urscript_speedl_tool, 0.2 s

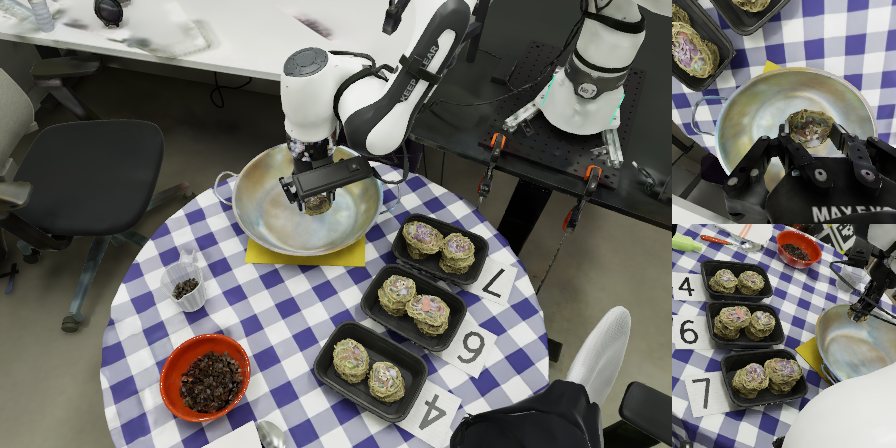R -42 803 656, 1 100 0, -93 1 -38, 55. Camera 958, 0 80 60, 100 0 0

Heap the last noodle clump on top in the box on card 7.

speedl(in_tool([0.082, -0.127, 0.003, 0.01, -0.01, -0.42]), a=5)
rq_move(209)
